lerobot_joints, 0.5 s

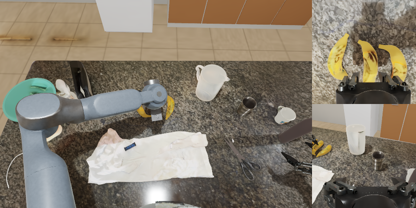R joints -129 52 109 122 51 -34 -51, 296 -461 238, 76 29 -58, 35 -94 -1, 103. L joints 150 65 -103 -90 29 -4 65, 580 44 52, 42 1 -91, -15 99 -6, 45. Camera 109 31 889, 49 0 -87, 0 -100 0
{"right_j1.pos": -128.6, "right_j2.pos": 52.1, "right_j3.pos": 109.2, "right_j4.pos": 121.6, "right_j5.pos": 50.8, "right_j6.pos": -34.4, "right_j7.pos": -51.0, "right_grip.pos": 100, "left_j1.pos": 149.6, "left_j2.pos": 65.2, "left_j3.pos": -102.6, "left_j4.pos": -90.2, "left_j5.pos": 28.7, "left_j6.pos": -4.3, "left_j7.pos": 64.9, "left_grip.pos": 44}

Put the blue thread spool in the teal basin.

{"right_j1.pos": -128.6, "right_j2.pos": 52.1, "right_j3.pos": 109.2, "right_j4.pos": 121.6, "right_j5.pos": 50.8, "right_j6.pos": -34.4, "right_j7.pos": -51.0, "right_grip.pos": 100, "left_j1.pos": 148.1, "left_j2.pos": 64.7, "left_j3.pos": -103.5, "left_j4.pos": -90.8, "left_j5.pos": 27.6, "left_j6.pos": -5.0, "left_j7.pos": 66.0, "left_grip.pos": 45}
